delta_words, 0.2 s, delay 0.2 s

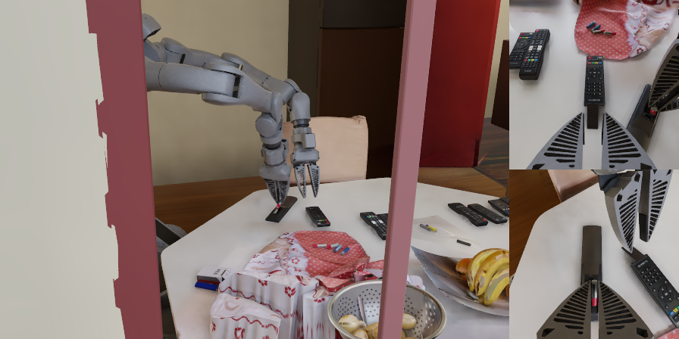R 88 775 1817, 13 94 32, 93 0 -37, 9. L 196 775 1873, 10 85 -51, -98 0 -19, 32. Camera 834, 0 34 94, 100 0 0

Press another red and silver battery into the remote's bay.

R left 2 down 14 tipaway 0 close 1 L right 0 tipaway 0 open 2
